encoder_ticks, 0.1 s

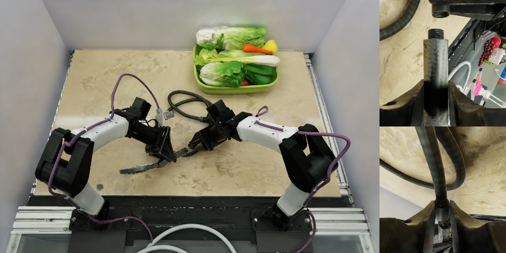R joints 36 98 57 -23 -15 96, 262 -14 61, 17 45 -88, -80 -45 -39, 22. L joints -23 93 52 -34 51 -11, 194 72 91, -17 -78 -60, -24 -56 79, 30. Camera -155 14 967, 48 -1 -88, 0 -100 1
2461,3161,2697,1782,1881,3144,22,1786,3110,2641,1663,2632,1918,30

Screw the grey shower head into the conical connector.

2464,3160,2704,1783,1890,3140,0,1782,3114,2659,1672,2632,1909,0
